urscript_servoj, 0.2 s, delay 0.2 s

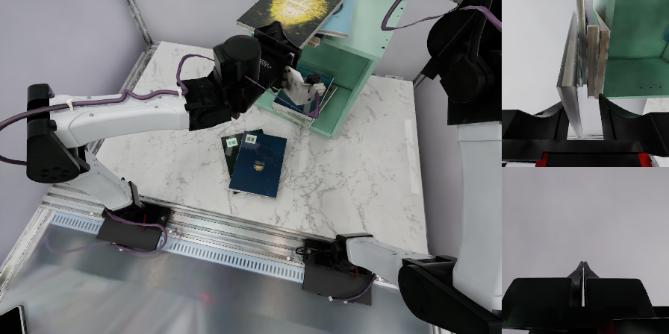R joints 16 73 103 -31 56 -88, 298 -383 552, 77 -63 0, -1 -2 100, 0. L joints -56 92 79 12 -32 91, 370 -28 384, 91 -41 -3, -2 3 -100, 40. Camera -93 -68 717, 41 9 -91, 21 -98 0
servoj([0.2870, 1.2693, 1.8036, -0.5402, 0.9850, -1.5421]) # right
rq_move(255) # right
servoj([-0.9832, 1.6140, 1.3714, 0.2102, -0.5567, 1.5838]) # left
rq_move(137) # left

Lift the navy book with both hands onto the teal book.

rq_move(253) # right
servoj([-1.0411, 1.4903, 1.2862, 0.2035, -0.6029, 1.5746]) # left
rq_move(136) # left
